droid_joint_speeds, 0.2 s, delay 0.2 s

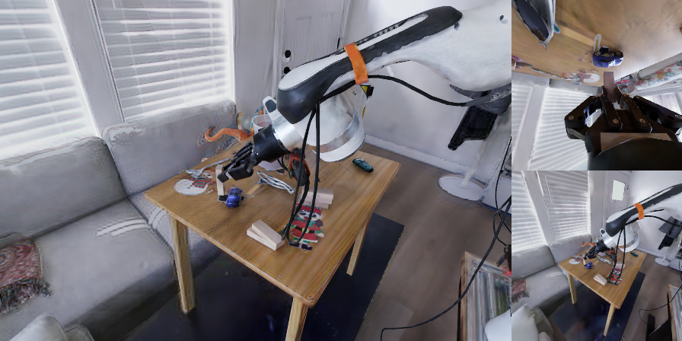R joints 4 11 15 -117 73 173 -81, 703 177 82, 68 38 -63, -48 87 1, 24. Camera 339 587 433, 47 -71 -53, -83 -56 1

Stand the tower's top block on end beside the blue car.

[-0.03, 0.02, 0.03, 0.00, 0.17, 0.01, -0.19, 1.00]
